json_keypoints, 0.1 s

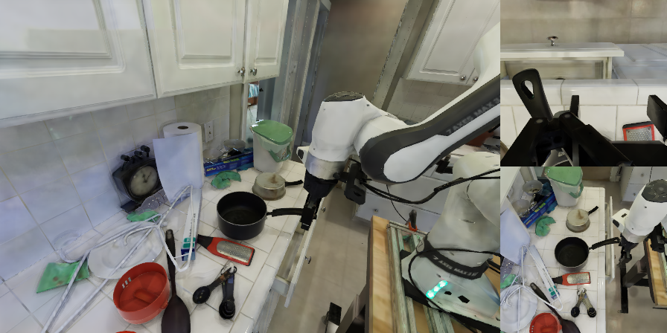R 360 121 174, 0 -4 -100, 0 100 -4, 65. Camera 326 585 585, 39 -77 -50, -88 -48 6
{"arm": {"points": [359.1, 126.2, 294.3, 359.7, 78.7, 176.3, 359.4, 163.5, 172.6]}}

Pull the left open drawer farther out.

{"arm": {"points": [364.9, 101.2, 230.0, 364.9, 60.2, 110.0, 363.9, 141.8, 109.9]}}
